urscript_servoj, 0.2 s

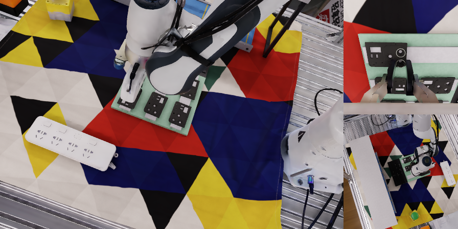R joints 0 23 -2 -135 1 158 41, 506 -18 36, 0 0 -100, 0 -100 0, 15. Camera 399 423 743, -1 -49 -87, -94 -30 18
servoj([0.0052, 0.3979, -0.0344, -2.3640, 0.0227, 2.7624, 0.7228])
rq_move(206)

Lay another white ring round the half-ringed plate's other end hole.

servoj([0.0042, 0.3989, -0.0329, -2.3624, 0.0239, 2.7583, 0.7208])
rq_move(217)
